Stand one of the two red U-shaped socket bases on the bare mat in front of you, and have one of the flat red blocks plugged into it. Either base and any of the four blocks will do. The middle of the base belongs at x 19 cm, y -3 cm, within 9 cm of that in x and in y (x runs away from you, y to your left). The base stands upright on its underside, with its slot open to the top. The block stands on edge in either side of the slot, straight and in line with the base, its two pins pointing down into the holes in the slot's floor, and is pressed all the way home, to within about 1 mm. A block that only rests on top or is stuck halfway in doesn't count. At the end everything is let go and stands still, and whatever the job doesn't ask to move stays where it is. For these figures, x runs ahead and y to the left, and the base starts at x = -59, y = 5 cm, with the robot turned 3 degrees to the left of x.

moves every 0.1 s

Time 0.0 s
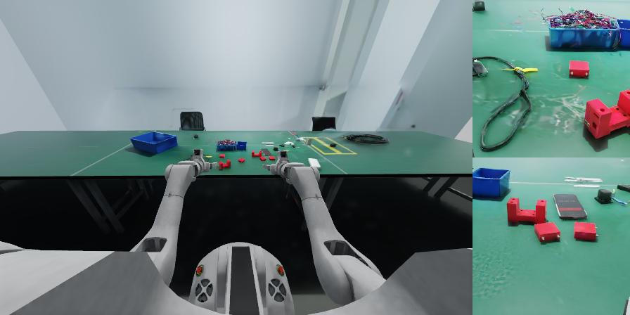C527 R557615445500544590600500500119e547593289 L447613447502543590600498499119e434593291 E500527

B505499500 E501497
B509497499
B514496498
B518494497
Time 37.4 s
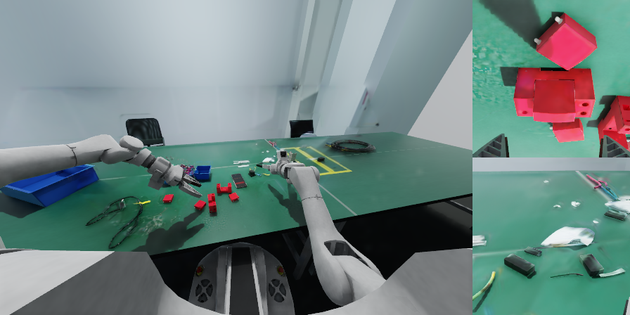C527 R557615445500544590600500500119e547593288 L451614383566573516476500597068e379520291 E500527

done
